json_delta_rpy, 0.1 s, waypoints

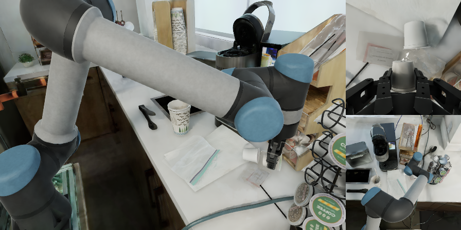R 645 -218 51, 7 9 -99, 84 53 11, 33. Camera 208 -551 488, 34 81 -48, 90 -42 -8

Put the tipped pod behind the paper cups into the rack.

{"arm": {"position": {"x": -3.4, "y": -6.3, "z": -1.5}, "rotation": {"roll": 1.1, "pitch": 1.1, "yaw": -19.3}, "grip": 0.01}}
